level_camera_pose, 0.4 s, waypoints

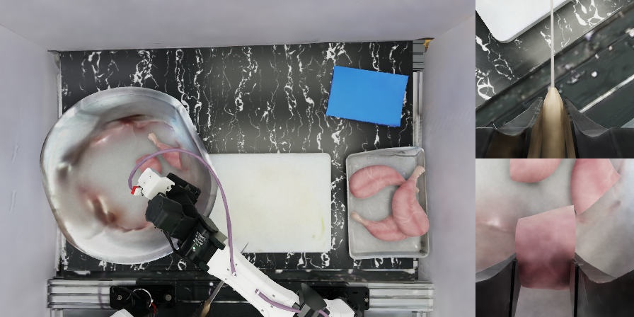R -174 761 -105, -48 79 39, 62 -1 79, 44. L -93 748 -428, 41 64 65, 84 1 -54, 20. Camera 852, -1 100 -2, 100 1 0
R456690224452579539562499579044 L477687143541564565584501446020

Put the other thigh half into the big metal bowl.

R451695225447576537558500582000 L477687143542564564584501445000
